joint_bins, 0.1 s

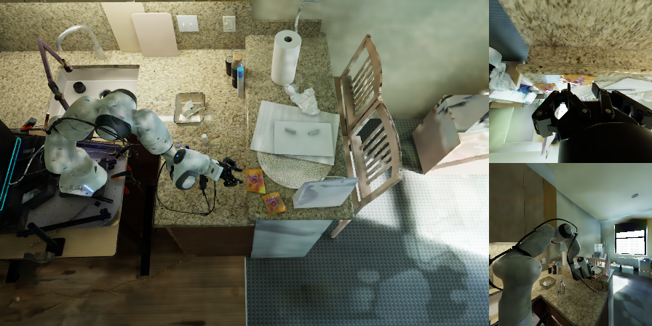R joints 8 44 -21 -118 -31 213 34, 718 -51 172, 73 1 -69, -1 100 1, 57. Camera 691 -721 1641, 3 45 -89, 100 -5 1

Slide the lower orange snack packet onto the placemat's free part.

123 132 133 135 123 122 130 162
